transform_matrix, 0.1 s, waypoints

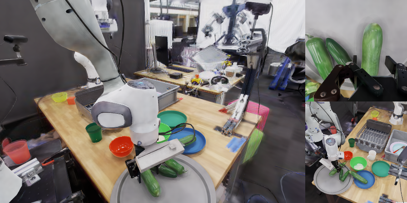R 421 -193 34, 0 0 -100, -99 12 0, 65. Camera 238 -521 502, 50 75 -43, 81 -58 -5
matrix: -0.123 -0.992 -0.005 0.421 -0.992 0.123 0.000 -0.193 0.000 0.005 -1.000 0.034; gripper: 0.065

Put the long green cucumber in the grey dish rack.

matrix: -0.123 -0.992 0.000 0.422 -0.992 0.123 -0.004 -0.194 0.004 -0.001 -1.000 0.022; gripper: 0.001
